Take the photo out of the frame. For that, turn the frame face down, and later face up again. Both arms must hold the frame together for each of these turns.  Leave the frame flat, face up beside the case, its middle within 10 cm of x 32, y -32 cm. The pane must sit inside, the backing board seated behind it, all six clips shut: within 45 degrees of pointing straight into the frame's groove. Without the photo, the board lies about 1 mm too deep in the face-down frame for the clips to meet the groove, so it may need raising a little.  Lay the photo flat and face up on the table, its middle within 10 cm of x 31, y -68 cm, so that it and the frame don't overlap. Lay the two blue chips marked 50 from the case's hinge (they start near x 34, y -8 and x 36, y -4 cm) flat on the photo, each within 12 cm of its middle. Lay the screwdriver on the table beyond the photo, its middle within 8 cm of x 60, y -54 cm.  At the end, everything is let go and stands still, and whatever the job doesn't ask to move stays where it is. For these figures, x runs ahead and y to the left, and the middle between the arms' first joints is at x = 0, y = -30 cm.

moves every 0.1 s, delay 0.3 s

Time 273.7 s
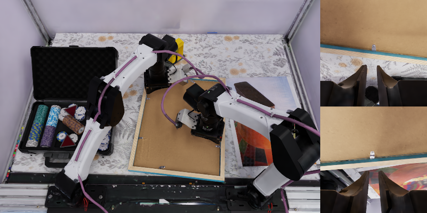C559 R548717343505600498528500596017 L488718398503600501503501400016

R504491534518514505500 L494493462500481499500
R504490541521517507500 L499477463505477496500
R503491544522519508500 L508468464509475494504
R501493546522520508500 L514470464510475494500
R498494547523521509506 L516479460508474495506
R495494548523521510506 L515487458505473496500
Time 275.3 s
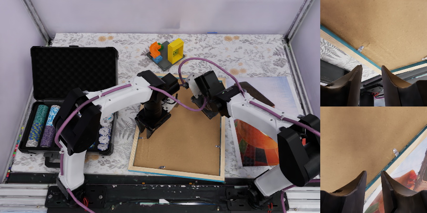C559 R545713378494581558577467555027 L486718348497600495575499434031

R491494551523522518500 L523500459504471496500
R491493552524522519500 L526504462504471496500
R490493550524521520500 L530508464503477496500
R489495547523520520500 L531509468503483496500
R492493538519517517500 L526505478503489495500
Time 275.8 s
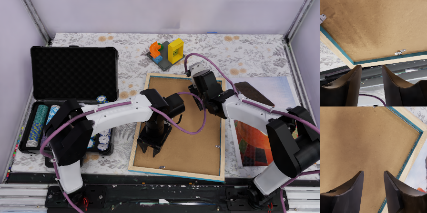C559 R541715391495567574591472531034 L490720331497600495592501460033

R490494535519516517500 L517503488503493496500
R489494533519516517500 L509502495502495497500
R491496529518514515500 L505501498502497498500
R489499525514511512500 L504500498
R489496522511508509500 L503499498
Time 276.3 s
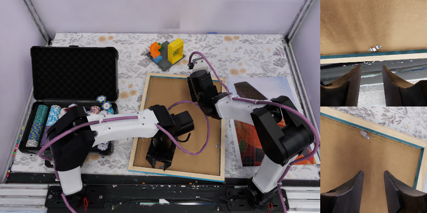C559 R538716401500552585598484510034 L497722323500600497596499473033

R489494521510506508500 L503499498
R489493521509505506500 L502499498
R488490522509505506500 L501499499
R487488522509504506500 L501498500
R487488522509504506500 L500497502
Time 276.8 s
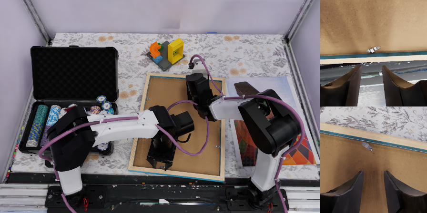C559 R536721405503547588599489503034 L498723322500600497597499475033

R489489520508504506500 L500497502
R490489518508504505500 L500497501
R492488516507504505500 L500497501
R493488515507503505500 L500498501
R494487515507503505500
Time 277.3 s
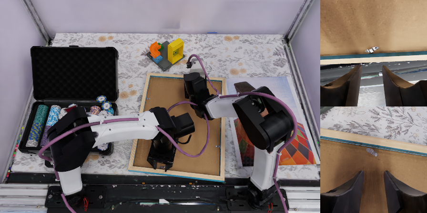C559 R534721408503545589599490501034 L498723322501600498597499474033

R494488514507503504500
R494488514507503505500
R495490512506503504500
R497493508504502503500
R498496504
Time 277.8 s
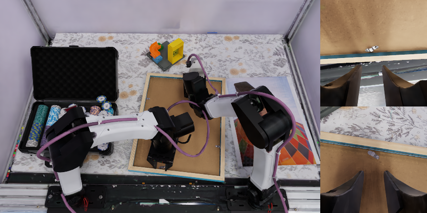C559 R533720409504543590600492500034 L498722322501600498597498474033

R499498501
hold
R500502499
R500502499
hold
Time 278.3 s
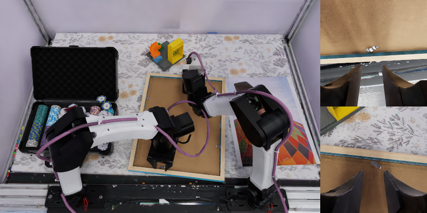C559 R532718412504539592600495498034 L498722322501600498597498474033

R500502499
R500502499
R500502499
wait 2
R502505508 L501504505499501500500
R503508514 L502507509
R504509519 L502509512499502499500
R505508517499499499500 L503510512
R506506513 L503513510
R504505508 L503514506
R502507504 L502516503
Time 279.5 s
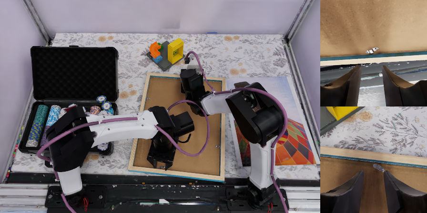C559 R532722415505541591600494497034 L498723324502600499596498473033

R502506504 L501515502
R502506504 L500516502
R503506503 L500516502
R503507503 L500517501
R503507502 L499514501
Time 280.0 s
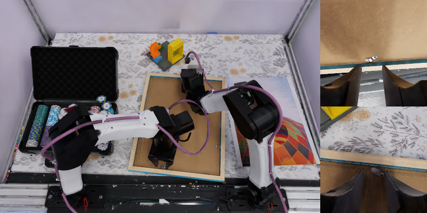C559 R532724416505541591600493497034 L499726325503600499596497473033

R504506501 L500511501
R504506500 L500508501
R505506499 L499508501
R505506499 L499508501
R505506499 L498507501
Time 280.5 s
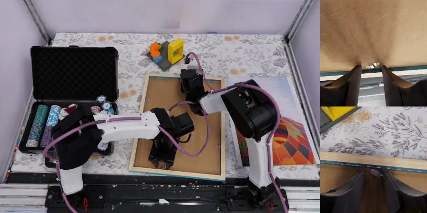C559 R532725417505539592600494497034 L499728325503600499596497473033

R505506499 L498507501
R505507497 L498504500
R504507497 L498503500
R503507496 L499503500
R503507496497501499500 L499503500
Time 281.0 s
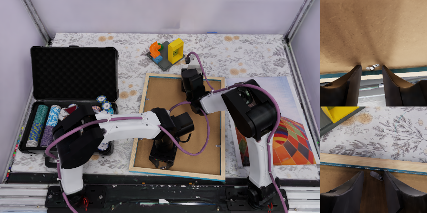C559 R532724418503538592600495498034 L499729325503600497596496472033

R503507496497501499500 L499503500
R503507497497501499500 L499503500
R503507497497501499500 L499503500
R503506497497501499500 L499503500
R503506497497501499500 L499503500
R503506497497501498500 L499503500
R503506497497501498500 L499503500
R503506497498501498500 L499503500
R503506497 L499503500
R503506497 L499503500
R503506497 L499503500
R502505497 L498503500
R502504498 L499503500
R502504498 L499502500
R502504498 L499503500
R502504498 L499503500
R502504498 L498503500
R502504498 L499502500
R502504498 L499503500
R502504498 L499503500
R501504498 L499503500
R501504498 L499503500
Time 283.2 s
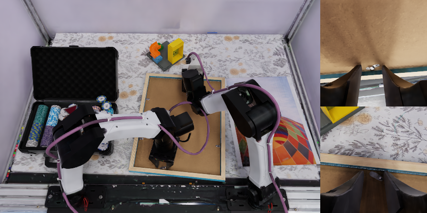C559 R532724418504538592600495498034 L499729325503600497596496472033

R501504498 L499502500
R501504498 L499503500
R501503498 L499503500
R501504498 L499503500
R499500499498491500500 L499500500501506502500
R498497500498484500500 L500498499502513502500
R496497499498476500500 L500498500502520502500
R495496498498471500500 L500499501502524502500
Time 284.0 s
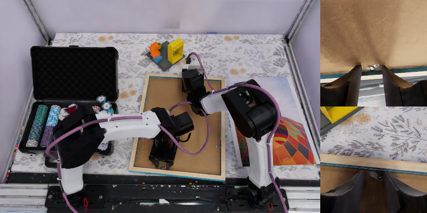C559 R533724418504538592600495497034 L499729325503600497596496472033

R494496497499468500491 L501499500503527502500
R493496498499466500491 L501499499503529502500
R493496498500465501489 L502499498503530502492
R493496498500465501495 L503499497503530502492
R493496497500465501493 L503500496503531502490
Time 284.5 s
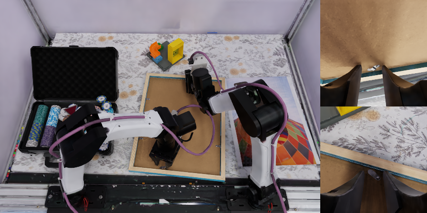C559 R533725418481541589597496522026 L500729326503600497587496450033

R493496497500466501495 L502500496503531502495
R494497498500474501480 L501500495503531502493
R494498500501482501482 L501500494503531502495
R494498501501489502490 L502500493502531502493
R494498501501493502493 L501500493502530503500
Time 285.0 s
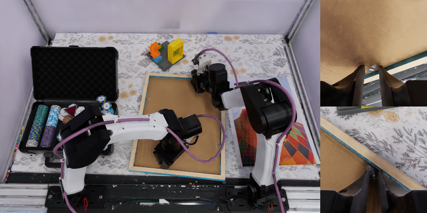C559 R534725417452543577584496554010 L502729326503600498566497425021

R494498501501495502493 L501501492502530503494
R495498501501495502493 L500501492502530503500
R495498501501496502493 L499502493501523503486
R495498501500496502493 L498504494501515503488
R495498501500496502493 L498504495500508502493
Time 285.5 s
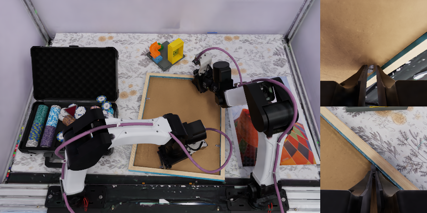C559 R534725417448542574581496559008 L503728325504600500537498407012

R495498502500496502493 L498503495500505502493
R495498501500496502493 L498503495500503502493
R495498501500497502493 L498503495500503502493
R495498501500497502493 L498503495500502502493
R495498501500497502493 L498503495500502502493
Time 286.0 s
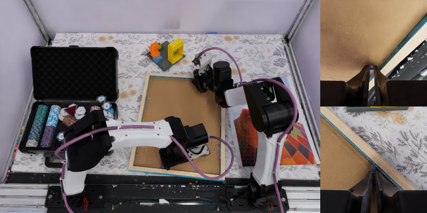C559 R534725417447542574580496560008 L503729325503600500527499404007

R495498502500497502493 L498503495500502502493
R495498501500497502493 L498503495500502502493
R495498501500497502493 L498503495500502502493
R495498502500497502493 L498503495500502502493
R495498501500497502493 L498503495500502502493
R495498501500497502493 L498503495500502502493
R495498501500497502493 L498503495500502502493
R495498501500497502493 L498503495500502502493
R495498502500497502493 L498503495500502502493
R494497502500493502493 L498499496
R493496502500488502493 L498494497
R492494502500485502493 L498493497499494502493
R492493502500483503493 L498492498499487502493
R493491503501493502493 L498493498499480502493
R494490503502504502493 L499494498498476502493
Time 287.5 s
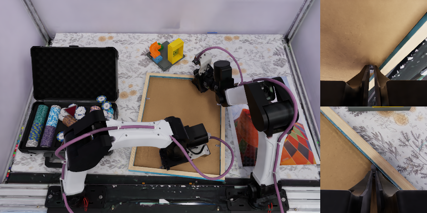C559 R533725417443543570577496564008 L503728325503600500526499403007

R495490504503513502493 L499494498498472501493
R498489506504520502493 L499494498498471501493
R499489506504524502493 L498494498498469501493
R500489506505526502493 L498494498498470501493
R501490506504523503493 L498494498498467501493
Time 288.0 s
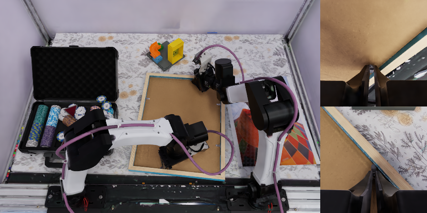C559 R533725417446544571578497562007 L503728325503600500545499411007

R501491506504518503493 L497494498498469501493
R500493505503513503493 L497496498498475501493
R500494505503511503493 L497497497499480501493
R500496505504510503493 L497499497499484501493
R501497505504510503493 L496500497499486501493
